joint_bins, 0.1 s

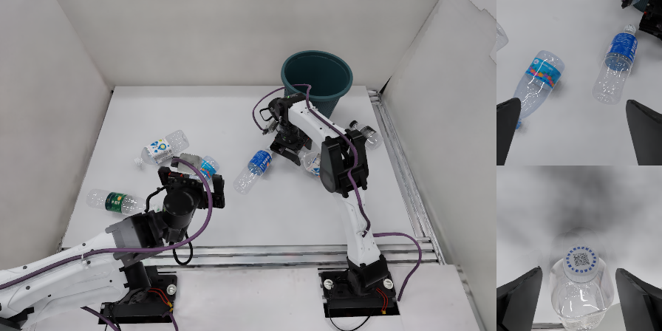R joints 22 140 122 -74 14 -30, 424 -195 44, 7 -23 -97, 79 -58 19, 66. L joints -62 49 37 -9 -45 -20, 233 116 226, 94 -24 -26, -22 -97 8, 94. Camera -108 11 854, 52 -2 -86, -2 -100 1

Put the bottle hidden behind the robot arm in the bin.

128 128 128 129 128 128 178 128 128 128 128 128 128 255
